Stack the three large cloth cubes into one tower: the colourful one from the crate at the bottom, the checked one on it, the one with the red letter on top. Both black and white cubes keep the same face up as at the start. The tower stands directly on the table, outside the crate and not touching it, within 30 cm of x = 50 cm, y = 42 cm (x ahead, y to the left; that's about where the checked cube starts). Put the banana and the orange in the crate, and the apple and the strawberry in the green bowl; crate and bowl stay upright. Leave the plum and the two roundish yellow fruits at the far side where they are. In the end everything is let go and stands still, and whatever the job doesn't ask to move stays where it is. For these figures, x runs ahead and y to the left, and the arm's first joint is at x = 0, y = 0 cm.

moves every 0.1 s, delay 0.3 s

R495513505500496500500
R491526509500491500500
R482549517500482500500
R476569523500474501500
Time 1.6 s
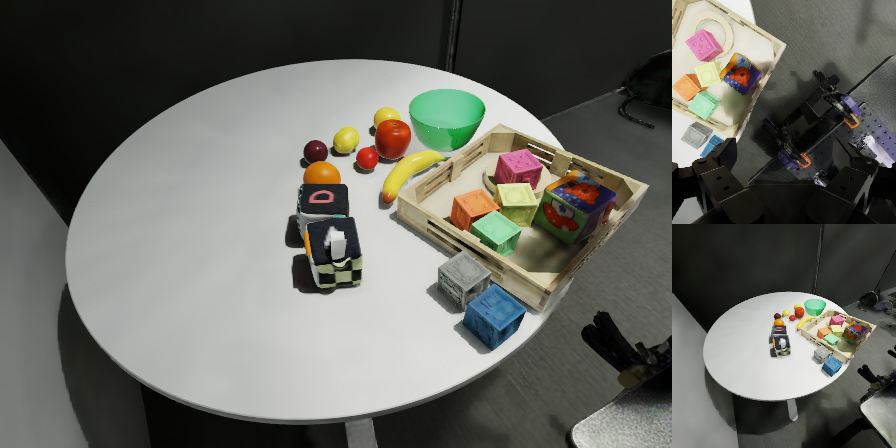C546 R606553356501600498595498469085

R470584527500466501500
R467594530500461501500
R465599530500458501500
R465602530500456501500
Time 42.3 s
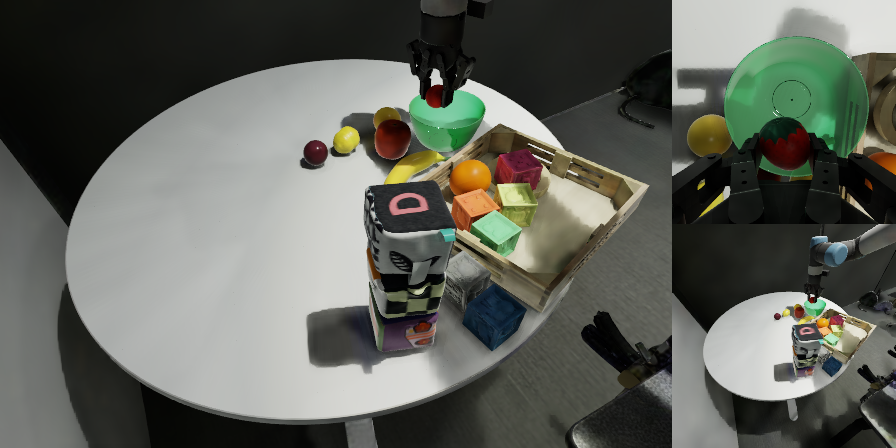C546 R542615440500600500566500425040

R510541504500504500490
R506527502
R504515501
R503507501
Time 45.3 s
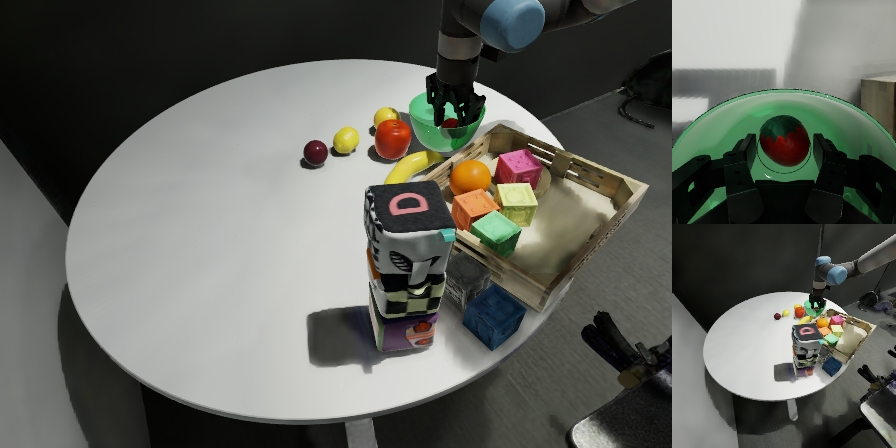C546 R550634444500600500557500418052

R444431482500500500526
R428453476500500500528
R417474472500500500525
R427503475500500500515
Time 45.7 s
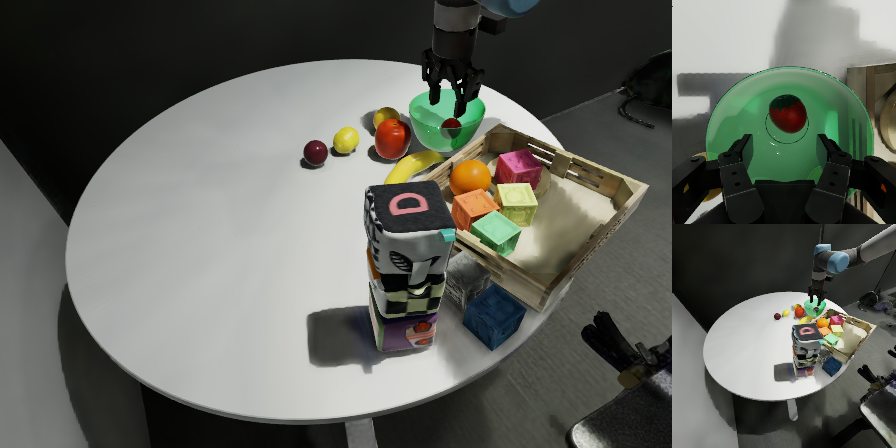C546 R545619442500600500557500418059

R440527480500500500508
R461531486
R477527492
R488519496
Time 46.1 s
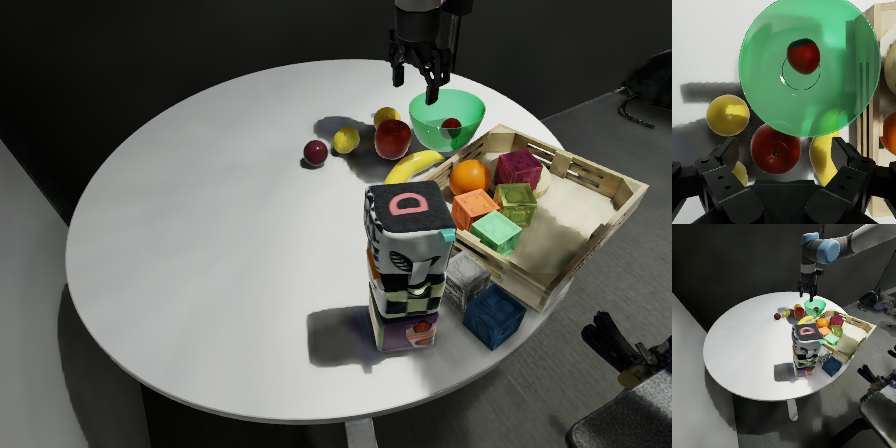C546 R527611437500600500557500418084

R495512498
R498509499
R499507500
R500506500
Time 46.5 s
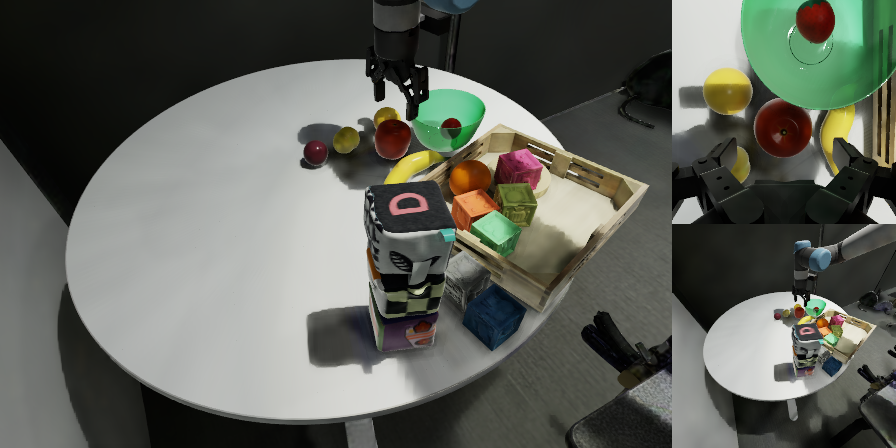C546 R520616434500600500557500418085

R500504500
R500502500
hold
hold
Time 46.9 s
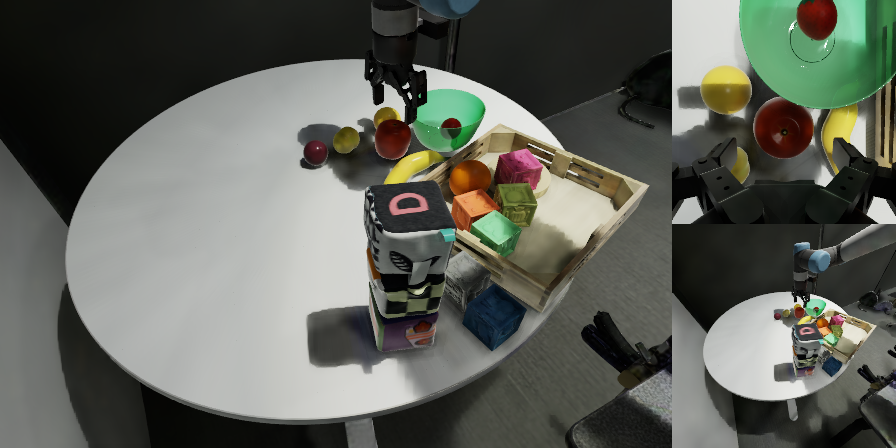C546 R519617434500600500557500418085

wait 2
R499510500
R498522500
R498530500
R498537500
R499539499
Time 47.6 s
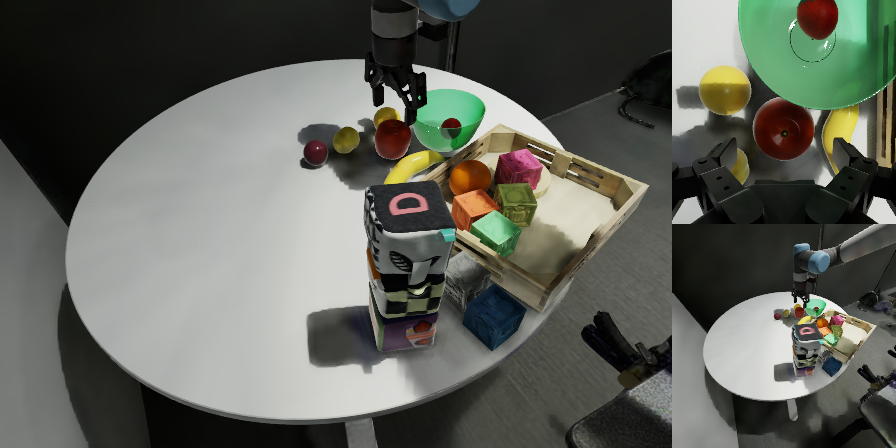C546 R519618434500600500557500418085

R500540498
R501531498
R501522498
R501514498
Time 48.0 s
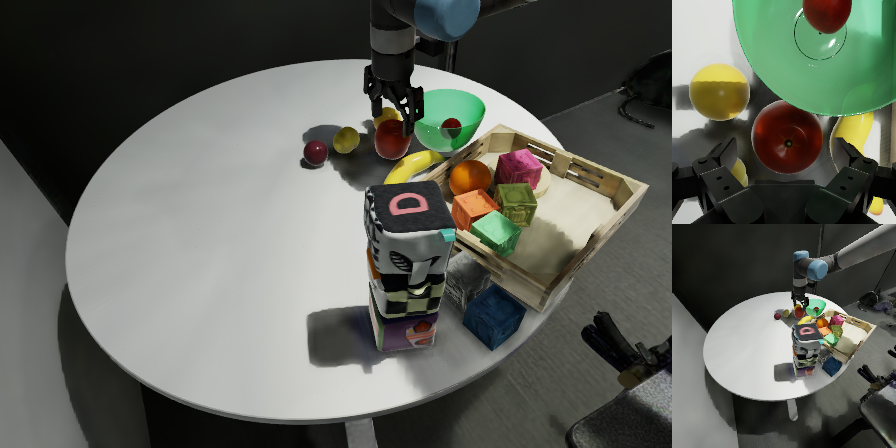C546 R519626435500600500557500418085

R501508498
R501504498499500500460
R501502498499500500460
R501501498500500500460
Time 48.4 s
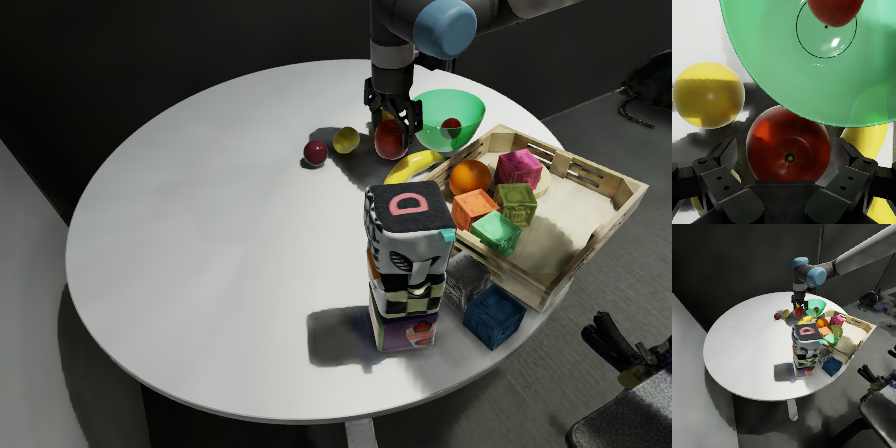C546 R519631435500600500557500418085

R501501498
R501501498500500500460
R502501498500500500460
R502501498499500500460
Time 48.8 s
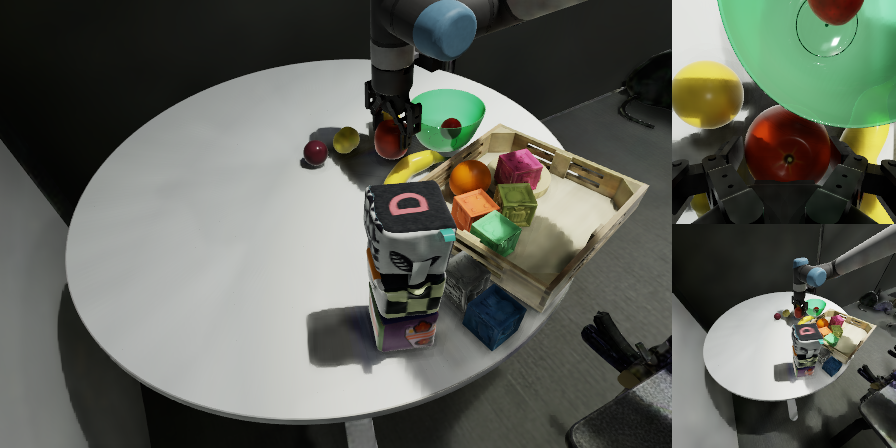C546 R519632435500600500557500418071

R502501498499500500460
R502501498
R502501498
R502501498
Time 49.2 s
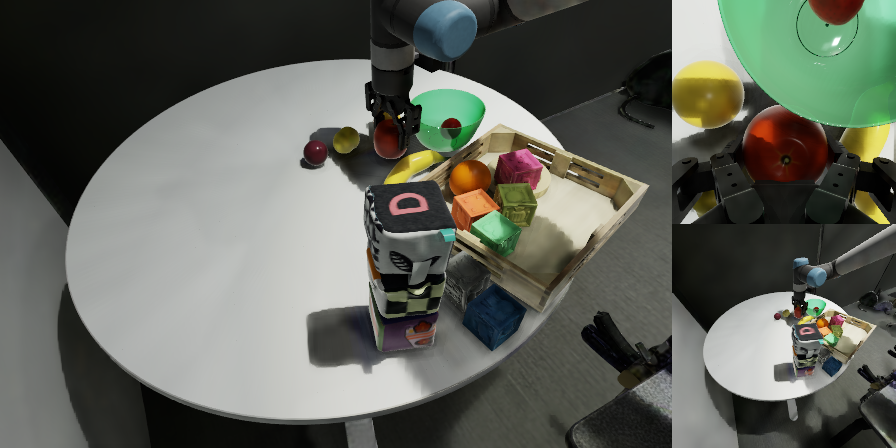C546 R518632434500600500557501418065

R502501499
R502488499
R502475499
R502448499
R502423500
R510408502
R519401504
R539423508
R556447511
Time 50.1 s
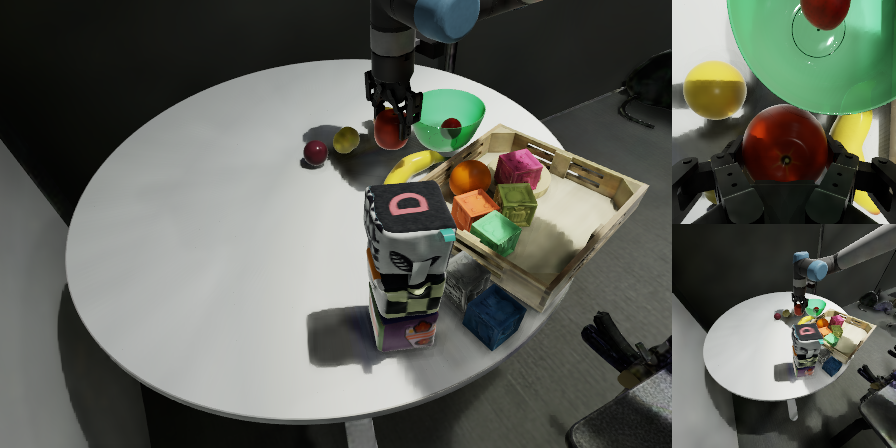C546 R519623434500600499557499418065

R561488512
R561522511
R548545508
R536558506
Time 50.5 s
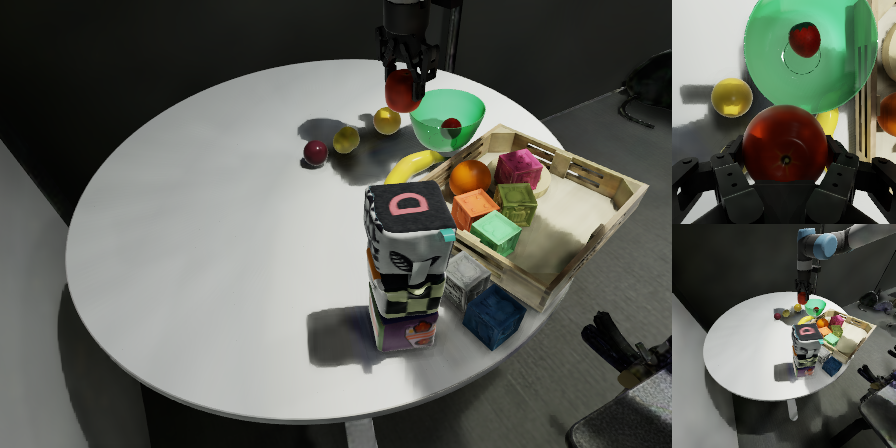C546 R526605435500600499557499418065

R524560504
R515561502
R509546501
R506531500
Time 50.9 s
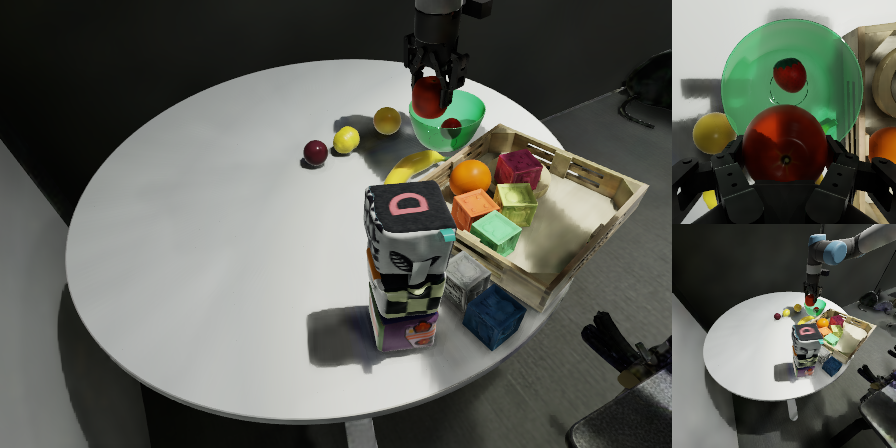C546 R538614437500600499557500418065

R504518500
R503509500
R503505500500500499514
R503503500500500499512
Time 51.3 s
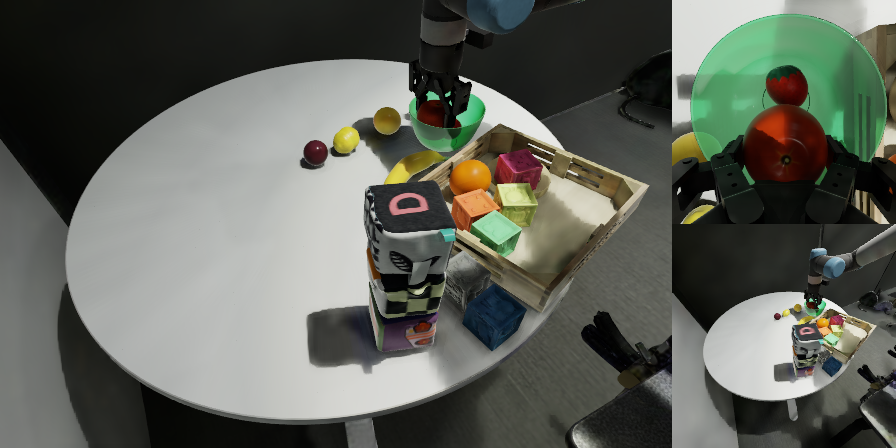C546 R540625438500600500557500418065

R503502500500500499512
R502501500500500500512
R501500500500500500512
hold
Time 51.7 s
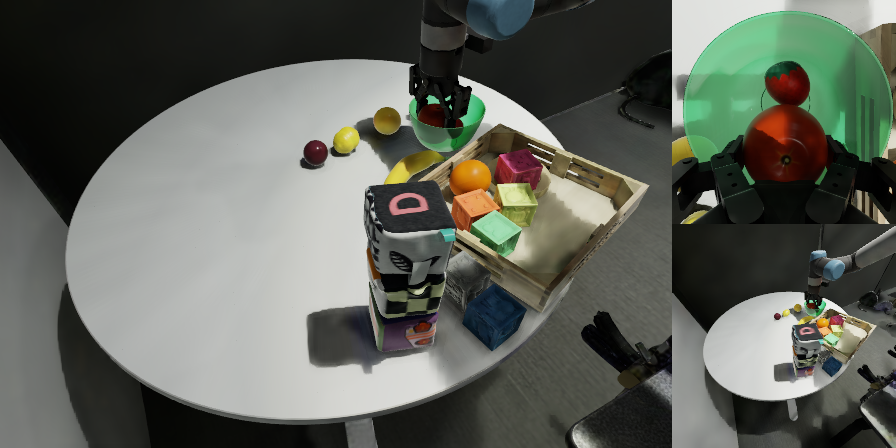C546 R540627438500600500557500418065

hold
hold
hold
R498483498
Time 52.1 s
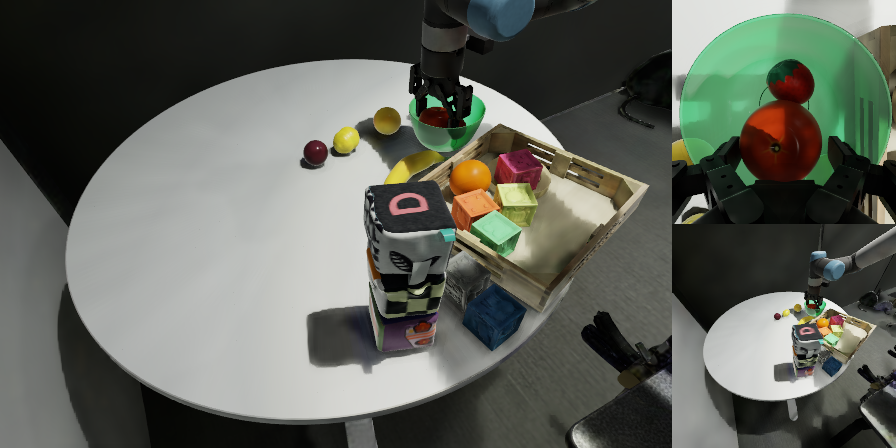C546 R541627438500600500557500418077

R497467496
R486448482500499500488
R475434468500498500488
R461445450501497500479
R451460436501496500479
R456492440501496500487
